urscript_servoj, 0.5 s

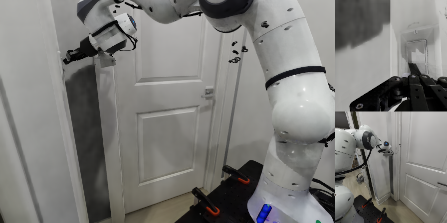R joints 4 30 19 -85 58 169 -74, 825 279 511, 71 53 -47, -60 80 -1, 0. Camera -64 513 587, 68 -65 -34, -68 -73 4
servoj([0.0780, 0.5220, 0.3316, -1.4921, 1.0153, 2.9410, -1.2888])
rq_move(255)

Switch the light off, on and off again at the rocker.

servoj([-0.0254, 0.5279, 0.4333, -1.5602, 1.1666, 2.9396, -1.5068])
